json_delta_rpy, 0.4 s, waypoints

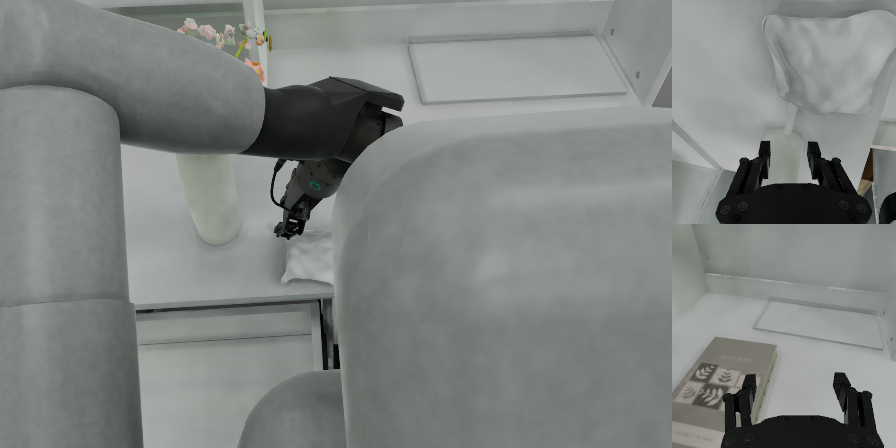R 469 -337 218, 94 25 -23, 26 -97 3, 72. L 488 115 79, 33 34 -88, -94 22 -27, 36. Camera -76 86 752, 63 -5 -78, -8 -100 0

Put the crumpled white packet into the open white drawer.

{"left": {"position": {"x": 10.5, "y": 17.3, "z": -44.5}, "rotation": {"roll": 0.0, "pitch": 0.1, "yaw": 0.1}}}
